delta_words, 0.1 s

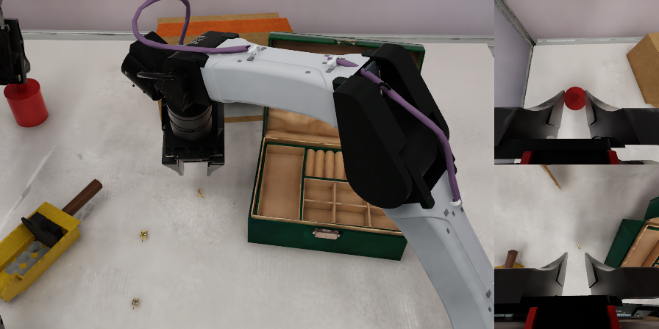R -78 634 575, -5 89 45, 100 2 7, 37. L -395 578 759, 3 40 92, 100 0 -3, 39. Camera 699, 1 74 67, 100 -1 0

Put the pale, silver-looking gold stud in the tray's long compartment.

R left 3 down 18 near 3 tipnear 1 tipleft 1 open 1 L right 0 tipaway 0 open 1
